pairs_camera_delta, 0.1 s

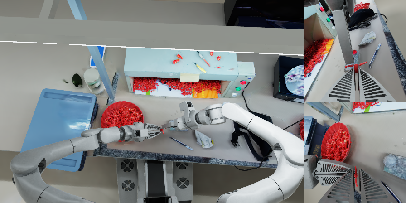R 70 136 1230, -60 25 76, 78 -1 63, 14. L 38 156 1252, 78 0 63, 5 100 -6, 8. Camera 1308, -1 -40 -92

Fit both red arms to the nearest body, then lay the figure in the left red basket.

R: position x=+10 y=-8 z=-8 rotation rx=+0.5 ry=+0.1 rz=+0.2 grip=+1 | L: position x=-2 y=-2 z=-1 rotation rx=-1.1 ry=-1.5 rz=+0.1 grip=-8
